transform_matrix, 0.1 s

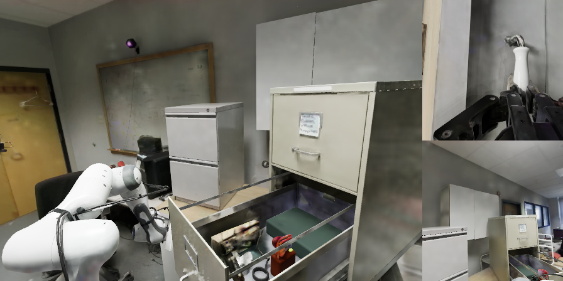R 664 192 -89, 82 -39 -42, -47 -3 -88, 13. Camera -155 -573 764, 80 55 -23, 56 -83 -5
matrix: -0.333 -0.471 0.817 0.664 -0.919 -0.034 -0.394 0.192 0.213 -0.882 -0.421 -0.089; gripper: 0.013

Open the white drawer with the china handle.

matrix: -0.332 -0.473 0.816 0.661 -0.919 -0.034 -0.394 0.192 0.214 -0.880 -0.423 -0.089; gripper: 0.000
